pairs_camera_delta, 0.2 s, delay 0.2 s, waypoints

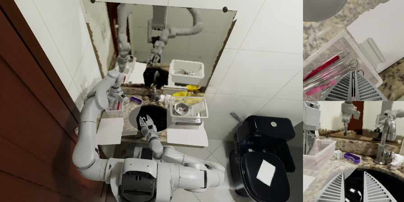R -55 124 1365, -28 -53 80, 96 -23 18, 41. L -316 54 1451, -27 65 71, -51 53 -68, 3. Camera 1303, 2 -56 -83

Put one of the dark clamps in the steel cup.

R: position x=+0 y=-1 z=+0 rotation rx=-0.5 ry=+0.0 rz=+0.1 grip=-1 | L: position x=+3 y=-3 z=-2 rotation rx=-0.2 ry=+0.2 rz=-0.3 grip=-3
